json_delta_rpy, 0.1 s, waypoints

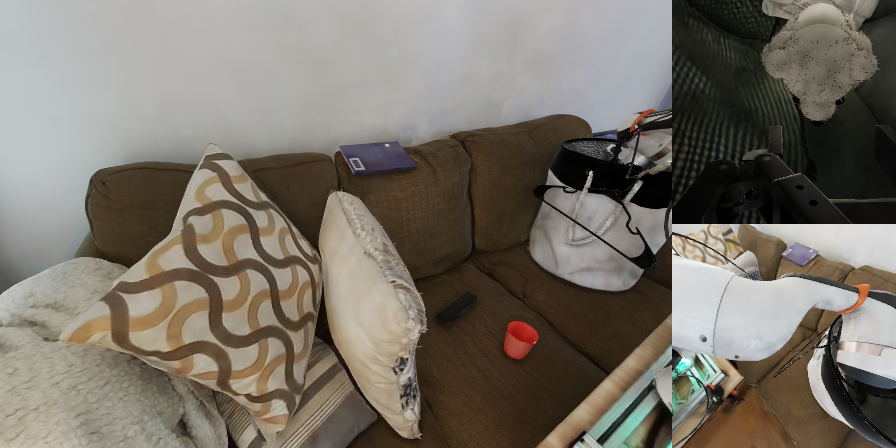R 500 -605 275, 29 24 -93, -67 75 -1, 60. Camera 70 722 855, 69 -46 -56, -52 -85 6

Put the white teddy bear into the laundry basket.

{"arm": {"position": {"x": 0.1, "y": -0.2, "z": 0.2}, "rotation": {"roll": -0.3, "pitch": 0.0, "yaw": -0.2}, "grip": 0.68}}
